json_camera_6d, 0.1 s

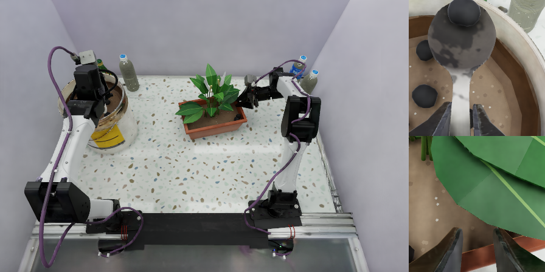R 144 -150 1056, -95 10 30, 2 -92 38, 20. L -375 -173 859, -33 -54 77, 93 -30 20, 12. Camera 951, 2 -51 -86
{"right": {"position": [0.144, -0.150, 1.056], "rotation": [-0.317, -0.369, -0.874, 0.023, -0.924, 0.382], "gripper": 0.020}, "left": {"position": [-0.375, -0.173, 0.859], "rotation": [-0.126, -0.788, -0.603, 0.934, -0.299, 0.195], "gripper": 0.012}}

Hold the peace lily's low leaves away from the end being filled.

{"right": {"position": [0.144, -0.150, 1.056], "rotation": [-0.317, -0.369, -0.874, 0.024, -0.924, 0.382], "gripper": 0.020}, "left": {"position": [-0.353, -0.156, 0.831], "rotation": [-0.059, -0.740, -0.671, 0.961, -0.223, 0.161], "gripper": 0.001}}
